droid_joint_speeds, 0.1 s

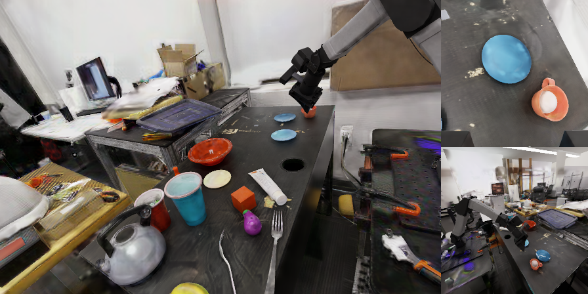R joints -33 126 91 -16 10 -19, 417 -326 80, 42 -49 -76, -39 -86 33, 28. Camera 229 544 439, 55 -69 -47, -83 -51 -22

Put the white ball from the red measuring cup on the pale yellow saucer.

[-0.27, 0.42, 0.88, -0.73, -0.25, 0.45, 0.63]
